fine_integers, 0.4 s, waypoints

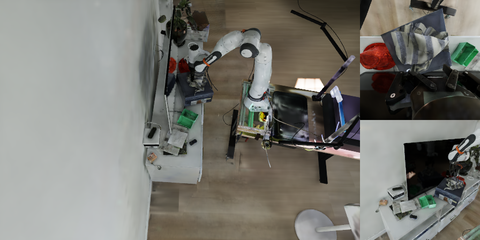R 545 -76 747, 0 0 -100, -19 98 0, 88. Camera 308 1256 2320, 13 -49 -87, -97 -25 0
54492,-7618,74657,2924,-31265,14,8773

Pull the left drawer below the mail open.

52369,-3443,81951,3390,-31220,49,8761
